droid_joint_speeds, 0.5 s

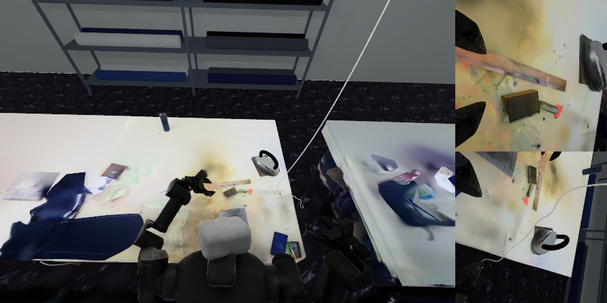R joints 21 -26 -71 -151 4 73 96, 275 -447 258, 76 30 -57, 39 -92 3, 92. L joints -34 27 -28 -98 -4 52 -61, 554 76 57, 30 -65 -70, -92 -39 -3, 71. Camera -61 -7 1185, 64 -1 -77, 1 -100 2

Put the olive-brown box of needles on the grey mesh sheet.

[0.00, 0.00, 0.00, 0.00, 0.00, 0.00, 0.00, 0.00, 0.28, -0.48, 0.04, -0.05, -0.04, -0.03, 0.51, 0.15]
